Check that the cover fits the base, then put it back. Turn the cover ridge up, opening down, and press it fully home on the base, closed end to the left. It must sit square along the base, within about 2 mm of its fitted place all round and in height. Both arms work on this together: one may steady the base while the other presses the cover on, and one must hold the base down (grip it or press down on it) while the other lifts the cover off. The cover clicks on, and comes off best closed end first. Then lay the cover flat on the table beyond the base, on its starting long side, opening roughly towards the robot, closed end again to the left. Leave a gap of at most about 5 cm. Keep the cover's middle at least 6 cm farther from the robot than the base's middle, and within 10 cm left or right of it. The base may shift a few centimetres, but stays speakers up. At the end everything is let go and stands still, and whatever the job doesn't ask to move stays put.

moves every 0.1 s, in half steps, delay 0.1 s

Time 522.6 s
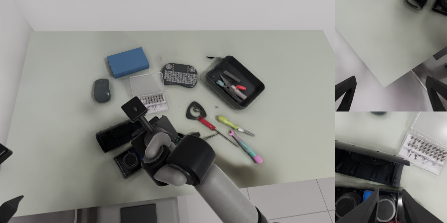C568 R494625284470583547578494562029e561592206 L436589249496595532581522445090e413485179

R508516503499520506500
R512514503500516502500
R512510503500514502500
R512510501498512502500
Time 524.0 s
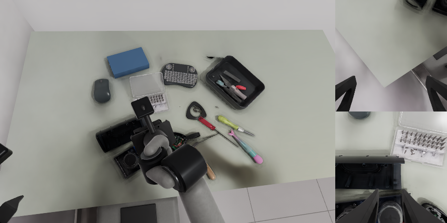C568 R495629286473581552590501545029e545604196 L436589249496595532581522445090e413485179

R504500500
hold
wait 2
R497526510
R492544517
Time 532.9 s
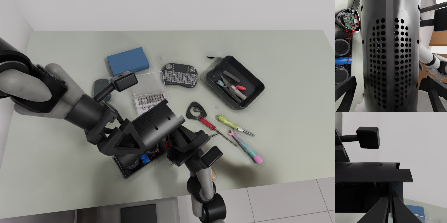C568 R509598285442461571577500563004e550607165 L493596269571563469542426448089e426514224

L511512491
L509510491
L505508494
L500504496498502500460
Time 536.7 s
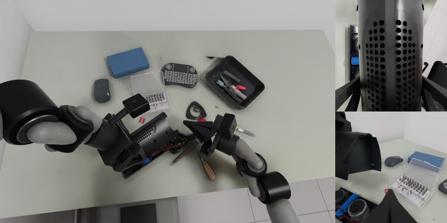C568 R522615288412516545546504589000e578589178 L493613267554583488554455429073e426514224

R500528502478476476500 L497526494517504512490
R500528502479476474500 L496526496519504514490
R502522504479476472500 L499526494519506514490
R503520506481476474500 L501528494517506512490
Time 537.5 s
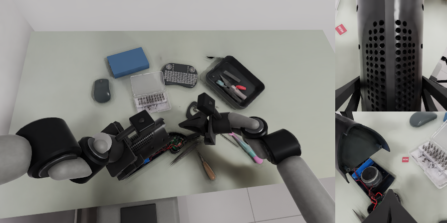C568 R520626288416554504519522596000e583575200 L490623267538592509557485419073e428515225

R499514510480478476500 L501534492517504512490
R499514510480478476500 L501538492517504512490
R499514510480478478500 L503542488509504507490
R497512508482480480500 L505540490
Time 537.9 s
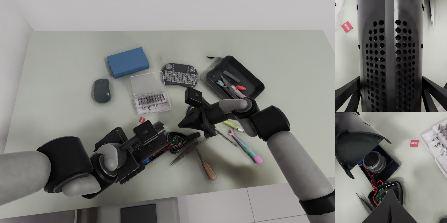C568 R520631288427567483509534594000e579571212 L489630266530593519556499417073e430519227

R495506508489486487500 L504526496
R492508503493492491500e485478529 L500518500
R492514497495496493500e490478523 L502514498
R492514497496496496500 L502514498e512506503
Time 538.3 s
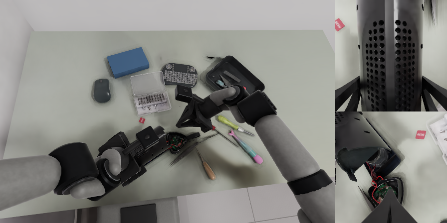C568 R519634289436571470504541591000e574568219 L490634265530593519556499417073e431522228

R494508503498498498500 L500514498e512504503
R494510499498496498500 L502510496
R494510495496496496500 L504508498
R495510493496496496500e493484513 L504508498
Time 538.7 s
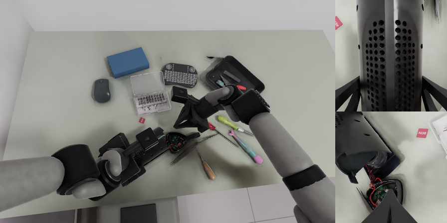C568 R518636289438572469503542591000e572567222 L490637265529594519556500417073e432524228

R494510495e492482515 L504510496
R498506502500498498500 L504508496
R501500506 L502506496
L502504496
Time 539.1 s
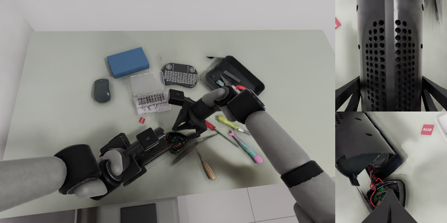C568 R517637288440572466502544590000e571565223 L490638265530593519556499417073e432524229

L502502496
R502504498 L502502496
R502504498
hold
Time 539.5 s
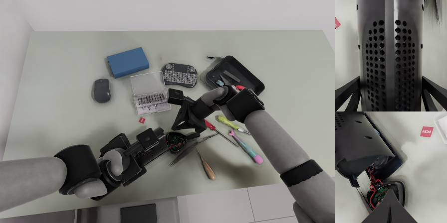C568 R517637288440572466502544590000e570565224 L490638265530593519556499417073e432525229

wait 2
R498502500493510493500 L498508500
R494506499487518489500 L498516500500502500490
R490504501487520489500 L496520500
R484502500487522487500 L498518500498502502490
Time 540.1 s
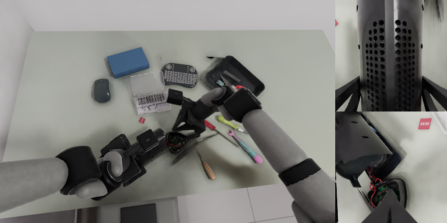C568 R517639287442574466511549587000e570565225 L490640265530593519555500417073e433526229

R482502500484528484500 L500518500
R478502498482530482500 L498514498
R476500500482530482500e476492522 L493510493
R478502500482528482500e471492523 L490506495
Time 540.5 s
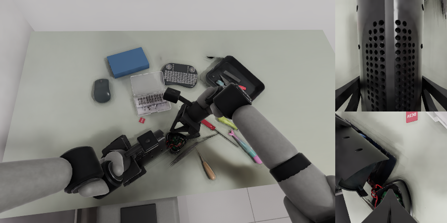C568 R515641287445577468534556576000e567564227 L490643265530594518554499416073e433528230

R482502502480530484500 L490502497
R486504501480530482500 L492508497
R482504498480530482500 L492512499
R478502500482530482500 L494516499
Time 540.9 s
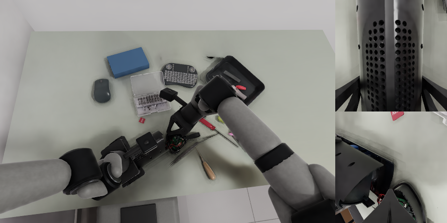C568 R513643285450580467555559558000e560564231 L489644264530594518554499416073e433529230

R477500504482530484500 L494518501500498502490e492520501
R480502500482530484500 L496518500498500504490e496522502
R482502500482530482500 L496518496495500506490
R486500501489518491500 L489522489495500506490
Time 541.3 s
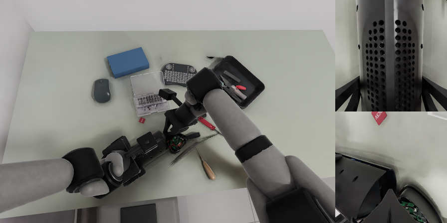C568 R511644285453582466573557537000e553566234 L489646265530594519554500416073e432531230

R490500499496506498500 L486522484495500506490
Re501486506 L486520480493500505490
R502498502e501480508 L486518480493500505490
R506496503 L484520480495500506490
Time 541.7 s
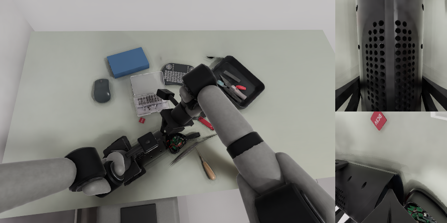C568 R508644285453582466576557531000e549566236 L489647265529594518554500416073e433532230

R507496507 L482524478495500506490
R504498502 L481526474493500505490
L481526474493500505490
L483526474493500505490
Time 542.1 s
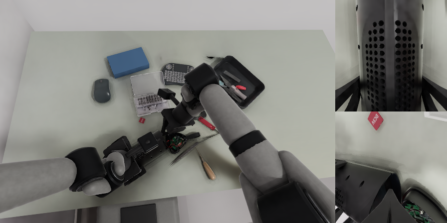C568 R509644285454582466576556532000e549565236 L489647265529594519554500416073e433533230

L481524474493500505490
L481526474493500505490
L481526474493500505490
L481526474493500505490
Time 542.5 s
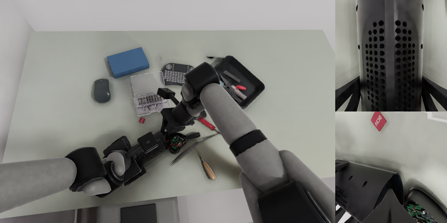C568 R508643285453582466576556531000e549564236 L489647265529594519554500416073e433533230

L481526474493500505490
L483524474493500505490
L481526474493500505490
R495520493 L482524476493500505490
R493536489500504500500 L484522478493500505490
R493532489 L482522478493500505490
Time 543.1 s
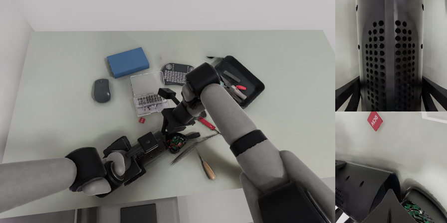C568 R509645286454583467577555531000e550565236 L489647265529594519554500416073e433533230

R489522489e494506499 L484520478493500505490
R485516492e492496503 L486518480493500505490
R492514495 L486516482493500505490
R499514492 L486516482493500505490
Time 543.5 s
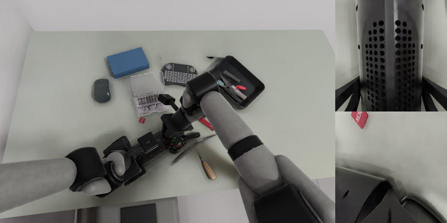C568 R509650283453582467578556529000e549567235 L489647265529594519554500416073e433533230

R501512494 L486516484495500506490
R501516492 L486516484495500506490
R501518490e500492502 L486516484495500506490
R501520488e500490502 L488516483493500505490
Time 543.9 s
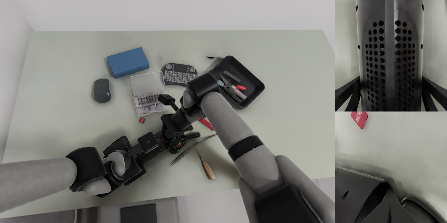C568 R509650283453582468577556529000e549567235 L489647265529594518554500416073e433533230

R509524487 L488516483493500505490
R510528485 L488516485495500506490
R508530485 L486516484495500506490
R506528484 L488516483496500504490
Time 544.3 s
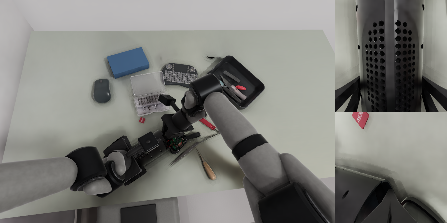C568 R509650283451581468577557529000e550564236 L489647265528594518554500416073e433533230

R508528485 L488516485496500504490
R506528484 L488516483496500504490
R506528484 L488516483496500504490
R506528484 L488516485496500504490
R506528484 L488516483496500504490
R506528484e496502500 L488516483494500503490
R506528484 L488516483496500504490
R510528485 L488514485495500506490
R512530483499498494500 L486516484495500506490
R510528485499498494500 L488516483496500504490e492512499
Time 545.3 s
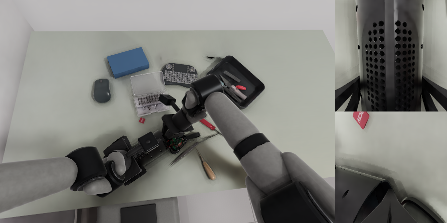C568 R509650283451581468576558529000e550563236 L489647265528594518554500416073e433533230

R503516490499496494500 L488516483496500504490
R498504496499496494500 L488516483496500504490
R497504494 L488516485496500504490
R495504493 L488516483496500504490
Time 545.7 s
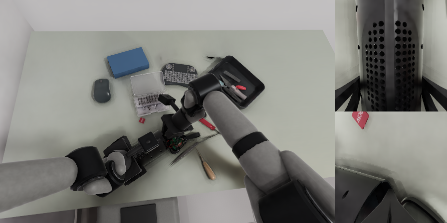C568 R509650283452582468577557530000e549563237 L489647265528594518554500416073e433533230

R495510491 L488516483496500504490
R497516488e498492502 L490514483496500504490
R501520486e498492502 L488514483496500504490
R502520484 L488516485496500504490
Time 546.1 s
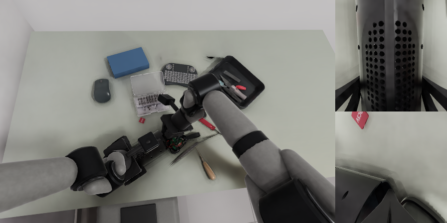C568 R509650283453582468577556530000e549562237 L489647265528594518554500416073e433533230

R502524482 L488516485496500504490
R504528480 L488514483496500504490
R502530480 L488516483496500504490
R500528480 L488516485496500504490
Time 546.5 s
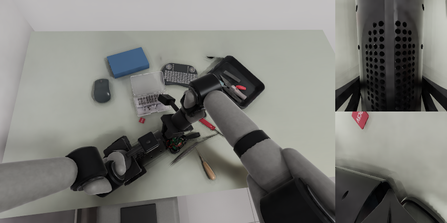C568 R509650283453582468577556530000e549561238 L489647265528594518554500416073e433533230

R500528480e496504498 L488516485496500504490
R502528480e498504498 L488516483496500504490
R504528480 L490514483496500504490
R504528480 L488516483494500503490
R504530480 L488516483496500504490
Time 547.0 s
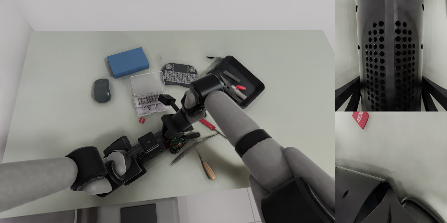C568 R509650283452582469577557530000e549560238 L489647265528594518554500416073e433533230

R504530480 L488516483496500504490
R504528480 L488514483496500504490
R504528480 L490508485497500506490
R504530480 L491500489499500508490
R504530480 L491494493501498508490
R504528480 L489494493503500508490
R506530481 L491496491505500509490
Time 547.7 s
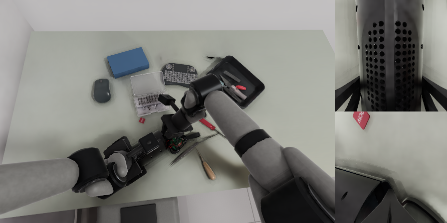C568 R508650283452582468577557530000e549560238 L489646265525595521555504416073e433533230

R508528481 L493496493505500509490
R508528481 L493496493505500509490
R508528481 L495498493503500506490
R506528481 L495498493
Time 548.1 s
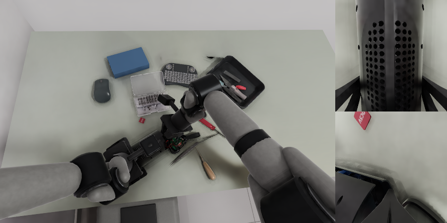C568 R508650283451582468576557530000e549560238 L489646265522594525555509417073e433532230

R506528481 L496498496498500500490
R506528481 L496496496494500497490
R508528481 L496494498490500495490
R508528481 L498492498489500491490
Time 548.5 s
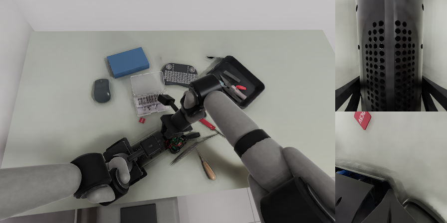C568 R508650283451581468576557530000e549560238 L489645265522594524554508417073e433532230

R508528481 L500488496489500491490
R508528481 L502486498491500491490
R508526481 L502482496494502495490
R506526481 L498480498
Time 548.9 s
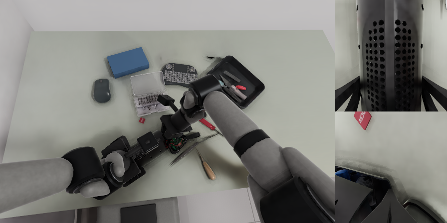C568 R508650283451581468576557530000e549560238 L489643265528594519554500416073e432530229

R506526483 L498484500
R506526481 L496484502
R506526481 L494480501
R508526481 L494480503
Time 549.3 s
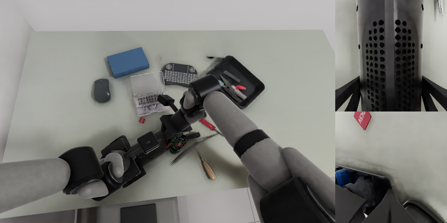C568 R508650283451582468576557530000e549560238 L489641264528594518554500416073e431528229

R506526483 L495488506
R506526483 L497492506e506488499
R508526481 L500494504e506490501
R510526481 L500494504
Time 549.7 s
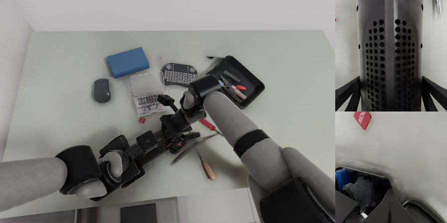C568 R508650283451581468576557530000e549560238 L489639264528594518554500416073e431526229

R508526481 L500496502
R506526481
R506526483
R506526483
R508526481
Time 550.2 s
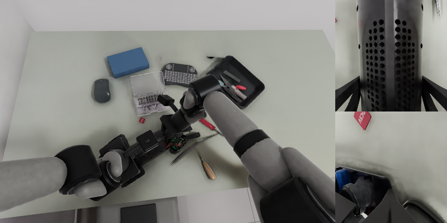C568 R508650283451581468576557530000e548560238 L489639264528594518554500416073e432525229

R510526481
R508526481
R506526481
R499508492
R492490503
R509468513
R522446522
R516450522
R526452521506502501530
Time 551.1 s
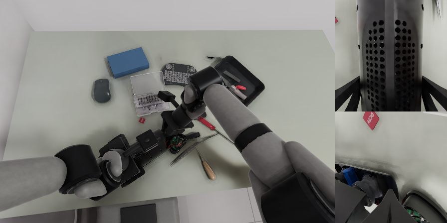C568 R510643287453583468577556531000e549555239 L489639264528594518554500416073e432525229

R529448513506502503530e535458496
R537446514508502503523e535452494
R528456519523504506505 L500476500
R515466512535508512500 L500452500
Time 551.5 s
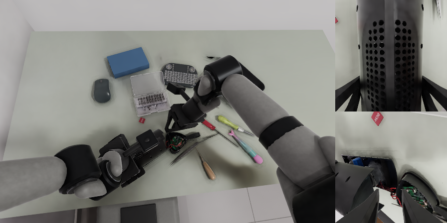C568 R515633290450583476576555534029e557549236 L489638264528594517554499416073e431523228

R511482493535508514500 L499438506496498498490
R523492488533510511500 L501438510493496493490
R521486494535510512500 L499454508489496491490
R513484491535508514500 L499466506487498489490
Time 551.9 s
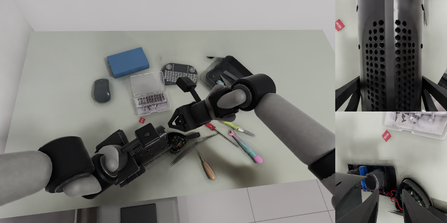C568 R516629290442581498573553543029e573547227 L490628264531594514555494417073e430518226

R513488489535508514500 L499472506485496488490
R513488487533508513500 L499472508485496488490
R511486487533508513500 L499472512485496488490
R509484489535508514500 L499472512485496488490
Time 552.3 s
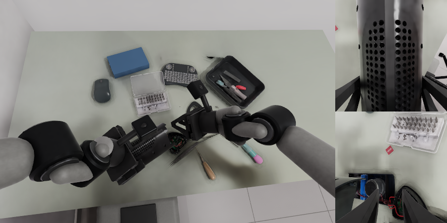C568 R518625290434572522571549552029e583543216 L491622264540592503554479419073e428515225

R511486489535508514500 L499472510485496488490
R511488487535508512500 L501472510485496488490
R509488487535508512500 L501474510485494488490
R505486486535506514500 L501472510485494488490
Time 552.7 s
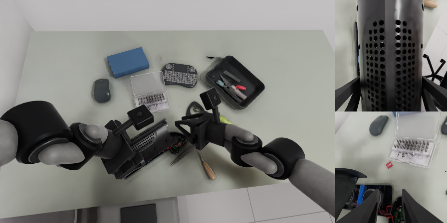C568 R520620290430557544570541559029e589541207 L492617265548588493553465423073e427514224

R505484486535506514500 L499474508485496488490
R503484486535506514500 L499474508485496488490
R501484486533506513500 L501474508485496488490
R499486486533506513500 L503474506485496486490
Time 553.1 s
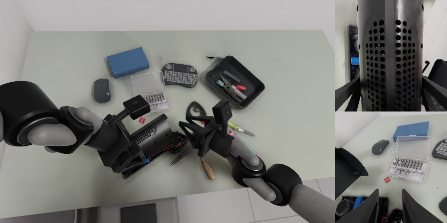C568 R522616289429536560570532564029e591543203 L493612266555582485552453429073e426513224

R501484488535506514500 L501474506485496486490
R501486488535506514500 L502476504483496488490
R503488490535508514500 L501478506483496488490
R497484490537508516500 L505476507483496486490
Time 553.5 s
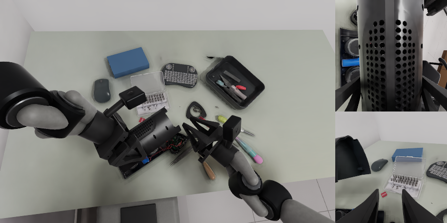C568 R524612287430513570571521567029e591549201 L494606267563575478548441435073e426513224

R499478494539506516500 L506476505483496488490
R501480494537506514500 L506476503483496488490
R501480494537508514500 L510476503483498486490
R499478494537508516500 L510476501483498486490
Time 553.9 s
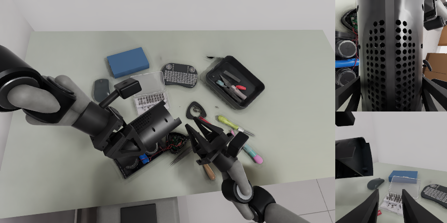C568 R525607286434487574574510567029e588559200 L494601268570566472544430444073e426514224

R495480489537506516500 L504488500491498493490
R493480487537506516500
R478488480523504510500
R466496474510502505500
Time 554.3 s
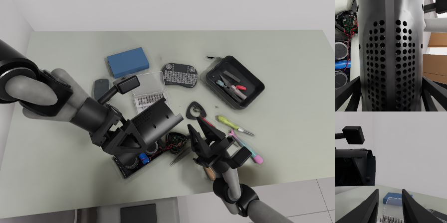C568 R526603284440464572576501564029e584571199 L495598269573561469541425449073e426515225

R465498472
R472496479e498518480
R475496485502498502500e498520480
R481500486
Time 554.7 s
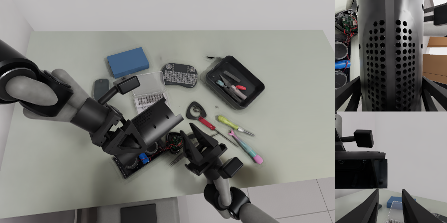C568 R521603280442460571577501564029e583574197 L495599269573561469541425449073e426515225

R481502486
R485496490
R485494492504500500500
R487498493e496518481
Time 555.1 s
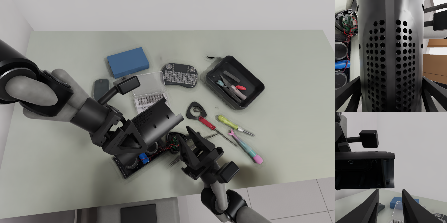C568 R519603277442460571577501564029e583576195 L495599269573561469541424449073e426515225

R485498492e496520477
R483500488
R485502490
R490496497
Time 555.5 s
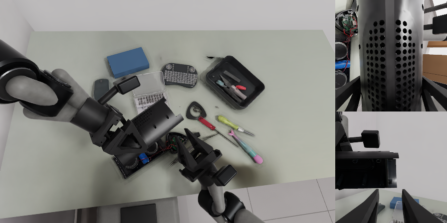C568 R518603276443460571578501563029e583578193 L495599269573561469541424449073e426515225

R492496499
R492496499
R492496499
R494496499
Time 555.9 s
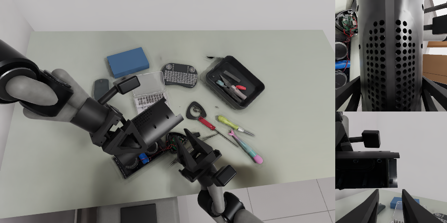C568 R517603276443460571578501563029e583578193 L495599269573561469541424449073e426515225

R496496498
hold
hold
hold
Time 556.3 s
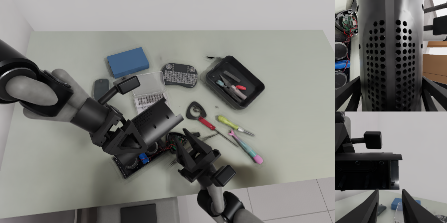C568 R517603276442459570577500564029e582578193 L495599269573561469541424449073e426515225

hold
R487492513
R475484524
R473476527
R479476524502500500500
R486484519e495514493
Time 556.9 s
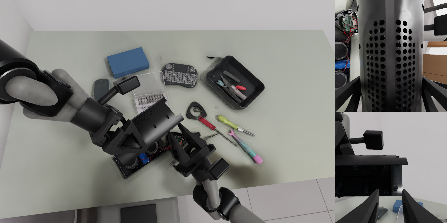C568 R512601280441460570577500564029e581579194 L495599269573561469541424449073e426515225

R493490511e495516485
R491494505
R491504505
R491498509
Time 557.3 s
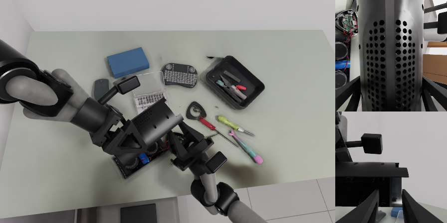C568 R511598282441460570577498564029e581581193 L495599269573561469541424449073e426515225

R493496509
R493494509
R495494510e493514491
R495496510e493516487
